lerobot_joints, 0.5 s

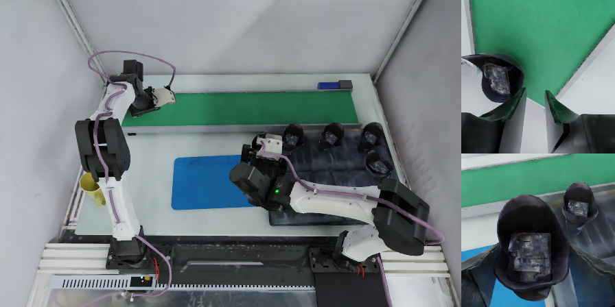R joints 65 84 49 -6 70 41, 274 -70 179, 96 -15 -22, -16 -99 -4, 76. L joints 3 123 105 -49 -1 75, 498 366 100, 39 2 -92, -87 -30 -38, 20. Camera -173 9 950, 50 2 -86, 1 -100 -2
{"right_j1.pos": 65.4, "right_j2.pos": 83.7, "right_j3.pos": 49.2, "right_j4.pos": -6.3, "right_j5.pos": 69.9, "right_j6.pos": 41.0, "right_grip.pos": 90, "left_j1.pos": 2.7, "left_j2.pos": 123.5, "left_j3.pos": 104.7, "left_j4.pos": -49.1, "left_j5.pos": -0.7, "left_j6.pos": 75.3, "left_grip.pos": 24}

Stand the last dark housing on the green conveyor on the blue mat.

{"right_j1.pos": 58.4, "right_j2.pos": 74.9, "right_j3.pos": 40.3, "right_j4.pos": -15.2, "right_j5.pos": 71.6, "right_j6.pos": 45.7, "right_grip.pos": 73, "left_j1.pos": 3.5, "left_j2.pos": 122.7, "left_j3.pos": 105.1, "left_j4.pos": -46.4, "left_j5.pos": 1.0, "left_j6.pos": 77.4, "left_grip.pos": 24}
